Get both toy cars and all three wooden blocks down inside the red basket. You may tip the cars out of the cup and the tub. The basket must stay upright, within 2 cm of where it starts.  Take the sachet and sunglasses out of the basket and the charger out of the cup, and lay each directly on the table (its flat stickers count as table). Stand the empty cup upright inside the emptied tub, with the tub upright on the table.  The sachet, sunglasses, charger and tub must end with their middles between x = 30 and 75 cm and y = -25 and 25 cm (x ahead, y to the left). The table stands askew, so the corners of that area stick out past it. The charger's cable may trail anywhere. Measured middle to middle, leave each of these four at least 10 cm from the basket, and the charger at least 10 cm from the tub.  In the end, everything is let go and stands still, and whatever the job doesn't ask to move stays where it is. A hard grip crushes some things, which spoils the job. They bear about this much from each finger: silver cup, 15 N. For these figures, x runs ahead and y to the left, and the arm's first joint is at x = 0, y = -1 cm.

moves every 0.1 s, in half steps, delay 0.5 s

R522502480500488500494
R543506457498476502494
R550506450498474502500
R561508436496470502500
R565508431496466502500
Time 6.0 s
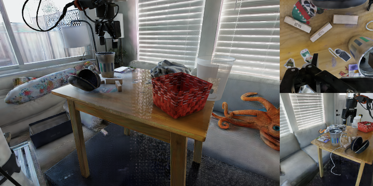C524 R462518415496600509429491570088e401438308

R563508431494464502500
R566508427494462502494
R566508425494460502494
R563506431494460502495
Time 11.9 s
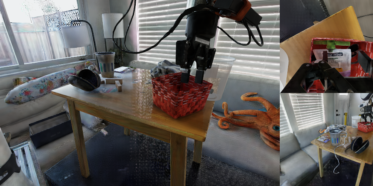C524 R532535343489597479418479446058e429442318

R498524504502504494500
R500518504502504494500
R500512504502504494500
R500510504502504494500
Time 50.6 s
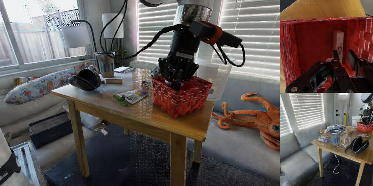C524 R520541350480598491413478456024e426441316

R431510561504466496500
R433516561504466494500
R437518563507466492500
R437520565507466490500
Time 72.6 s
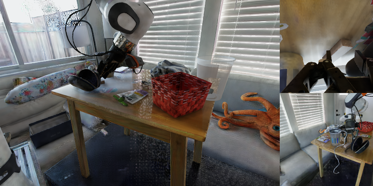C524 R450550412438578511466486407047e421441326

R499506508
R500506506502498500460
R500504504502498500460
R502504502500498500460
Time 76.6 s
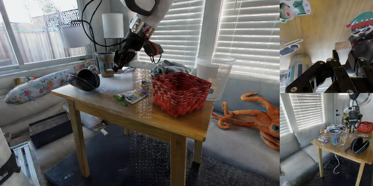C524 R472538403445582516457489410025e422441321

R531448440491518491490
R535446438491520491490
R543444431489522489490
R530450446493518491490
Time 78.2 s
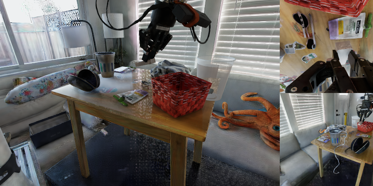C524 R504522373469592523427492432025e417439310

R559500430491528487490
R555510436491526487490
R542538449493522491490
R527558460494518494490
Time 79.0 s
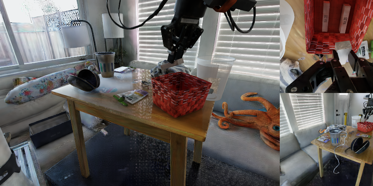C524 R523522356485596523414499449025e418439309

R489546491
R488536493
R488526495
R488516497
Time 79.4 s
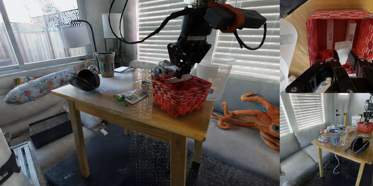C524 R527532352489597521411500454025e421440310

R490508499
R490504501
R490504503
R490504503
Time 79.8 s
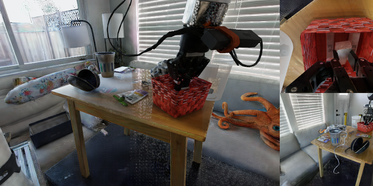C524 R527542351489597519411499454025e423440312

R490506503
R490502505
R490500505
R488500505504502500514
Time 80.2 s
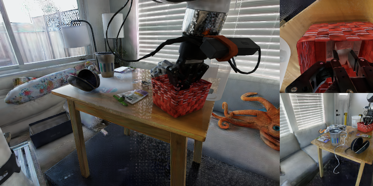C524 R527546350489598519411498454025e424440312

R488500505504502500510
R488500505504502500510
R488496505
R492490505
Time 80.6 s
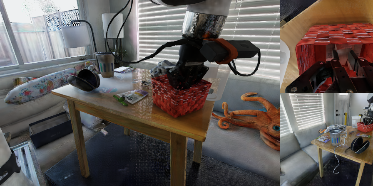C524 R527547350489598519411499454024e424440312

R494488504
R494488504
R494488502
R492490501
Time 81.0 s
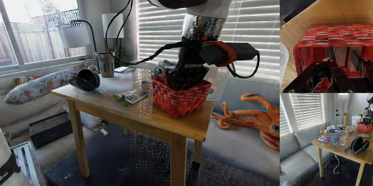C524 R527548350489598519411499454035e425440312

R492494499
R494498500
hold
hold
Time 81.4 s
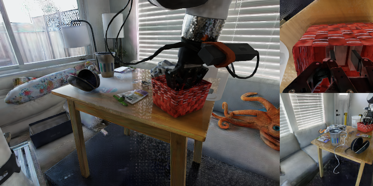C524 R526548350489597520411499455034e424440312

hold
hold
hold
R502468500
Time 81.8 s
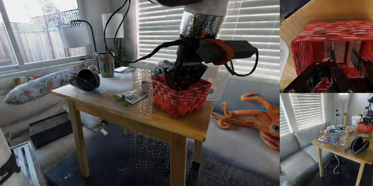C524 R526546351490597521411500455034e423440311

R502434502
R491398517498506502493
R482374529494510502493
R464396545490520501495
R451428558486526501500
R443462564484530503500
R439482566482532505500
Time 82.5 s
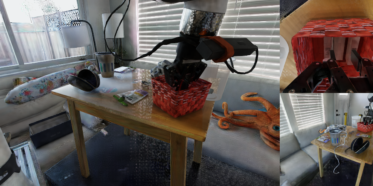C524 R525543351489597522411500455034e422440311

R437492563480534504500
R437492559482534503500
R437490559482534503500
R437486559482534503500
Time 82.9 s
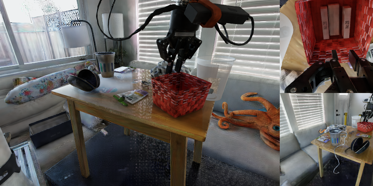C524 R521528359490597521407499463027e415439308

R439486560482534501500
R439484560482534501493
R439486562482536501493
R441484560482534503495
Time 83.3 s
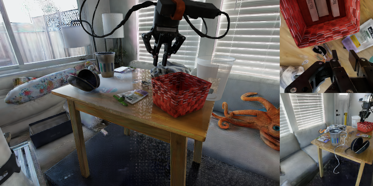C524 R512526371491598515403494478027e412438308

R443484560482534503500
R447480562482534501500
R451480564482534501500
R453480567480536500500
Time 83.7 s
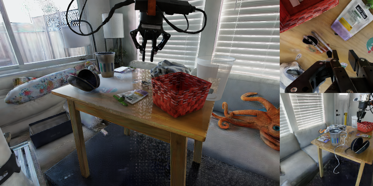C524 R502524382491599510401492494023e409438309

R454482571480536500500
R458484571480534502500
R460486575480534502500
R460488577480534502500
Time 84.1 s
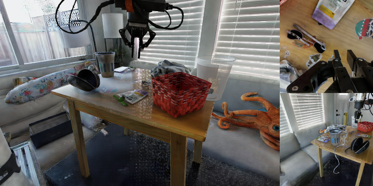C524 R491522392491599505401490511020e407438310

R462488577480534502500
R460488579480536502494
R460486579480536500494
R462486579480534500500
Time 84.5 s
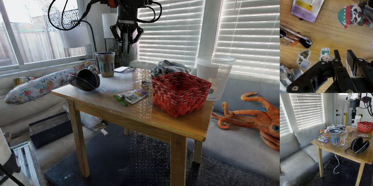C524 R481519402490599500405490528020e408438313

R462486581480534500500
R460486581480534502500
R462488581482534503500
R462490581482534501500
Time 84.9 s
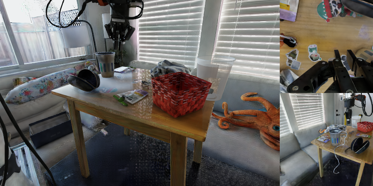C524 R472517412487599495411491544017e411439318

R466490578482532501500
R471492570482530501500
R477494558484524501500
R491496545486520499500
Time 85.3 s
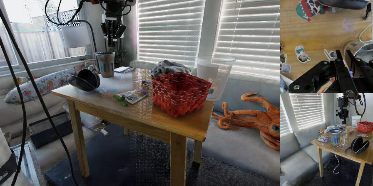C524 R463515423484598491419493558014e415440325

R496508532488514499500
R498516522490512497500
R499520516492508497500
R497522512492508497500
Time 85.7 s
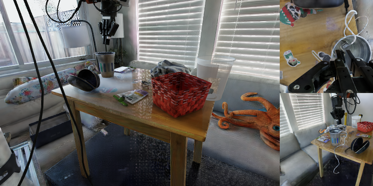C524 R455513432481597487429495570014e418443332

R497520512492506497500
R497522512494506496500
R497524512494506496500
R499522510494506496500
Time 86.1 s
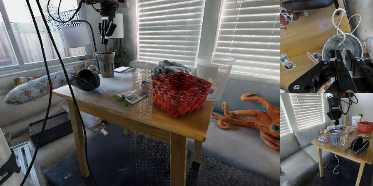C524 R453514436479597486433497574014e421444336

R503520510496506496500
R507516509496504496500
R507514509496504496500
R509514509498504496500
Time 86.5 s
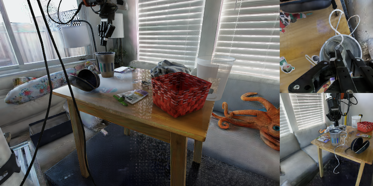C524 R451515437478596484434498575014e421445337

R509512509498504496500
R510512507
R508508507
R506504504
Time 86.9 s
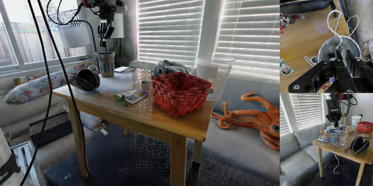C524 R450516437478596484435498576014e421445338

R504500502
R504496500
R502496500
R502496500
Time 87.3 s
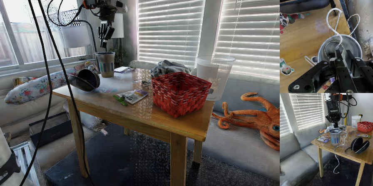C524 R451518438479596483436499577014e421445338

hold
hold
hold
hold
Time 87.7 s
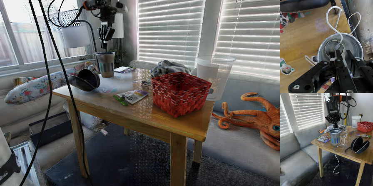C524 R451518438479596483437500577014e422446339

hold
R492522497498510500500
R488546495498520500500
R484566495500522500500
R481572492500522502500
R481556491500516502500
R481544489502512504500
R481536491504508502500
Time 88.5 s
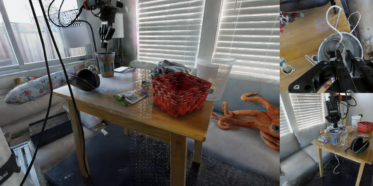C524 R451519439480597483438500579014e422446339

R481532489504506502500
R483522489
R483518487
R485516489
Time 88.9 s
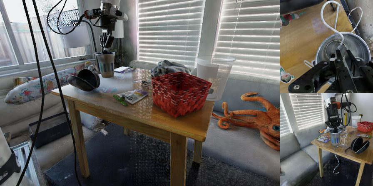C524 R451528439479596484445502583014e422446339

R483516489
R483518487
R483518487
R483514487
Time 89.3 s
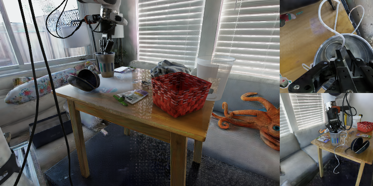C524 R450533439479597484446502584014e422446339

R485508489
R485502489
R485500489502504504486
R485500491502504504486
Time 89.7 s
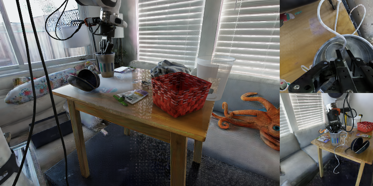C524 R450535438479597484446502584014e421446339

R487500491502504504488
R491500491
R495498492
R496498494
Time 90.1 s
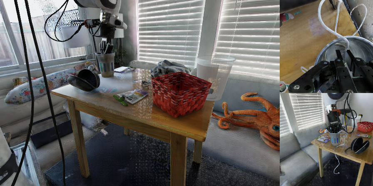C524 R449537438479597484446502584013e421445339

hold
hold
hold
hold
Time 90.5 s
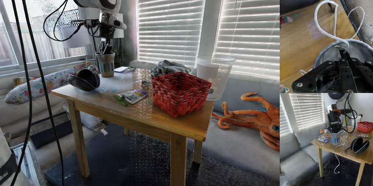C524 R448537437477596485447501585002e421445338

hold
hold
hold
hold
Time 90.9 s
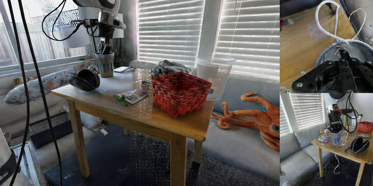C524 R447536436477596485447501585002e420444337

hold
hold
hold
hold
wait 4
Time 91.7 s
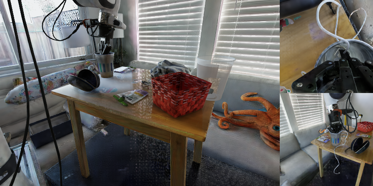C524 R447536436477596485447501585002e420444337

hold
R498468502
R496436500
R496402494504498504498
R495378486506498506498
R496364476511498511498
R496358468515498515498
R493360459517496517498
R490362453519496519498
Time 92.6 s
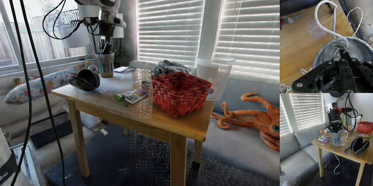C524 R448533438477596486447500585002e420444336

R475400434515498515498
R462434415509502513498
R455466406505504508498
R482494400498518506498
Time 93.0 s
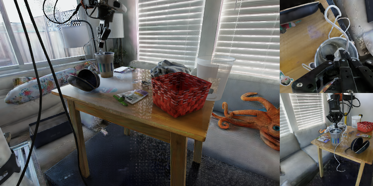C524 R448515437472596493449491585002e418443332

R514510399494532504498
R520514419494528502498
R536518428492534501498
R543520433490542501498
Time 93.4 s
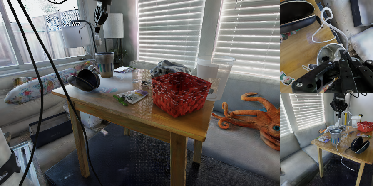C524 R446499432465594501451481585002e414440325

R553524434488550499498
R564526429488554499498
R557532430488554497498
R551536432488554497498
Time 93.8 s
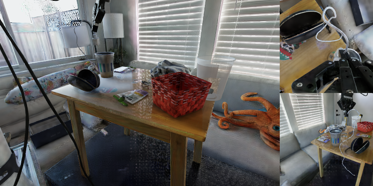C524 R448499420464593503461482591002e409439317

R535546438486554495498
R524554444486554493498
R512564449487554491498
R504572450487554491498
